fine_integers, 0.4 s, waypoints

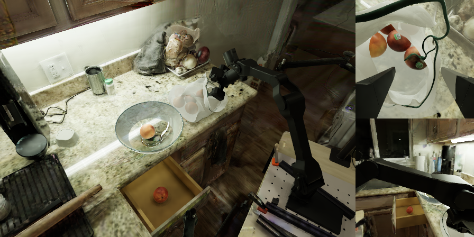R 526 -262 99, 63 -2 -77, 27 -93 24, 79. Camera 169 588 825, 38 -58 -72, -83 -55 0
52576,-26229,9895,27838,5181,9908,7864

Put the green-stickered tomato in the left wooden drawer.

56917,-26373,4591,27797,5140,9902,7952
